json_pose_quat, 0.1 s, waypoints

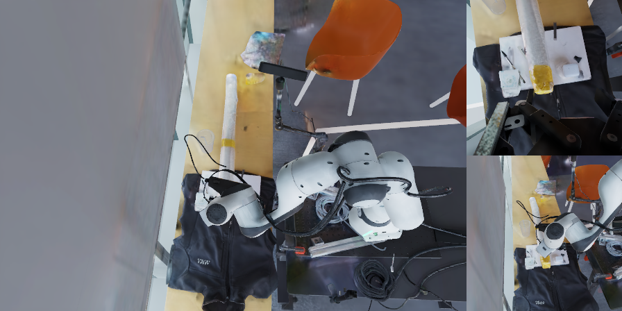R 588 -7 234, -7 -45 -89, -99 16 0, 88. Camera 528 464 1590, 4 -45 -89, -100 -9 0
{"arm": {"position": [0.588, -0.007, 0.234], "rotation": [0.179, 0.631, -0.739, 0.155], "gripper": 0.088}}

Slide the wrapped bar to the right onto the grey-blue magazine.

{"arm": {"position": [0.607, 0.005, 0.218], "rotation": [0.180, 0.652, -0.718, 0.167]}}
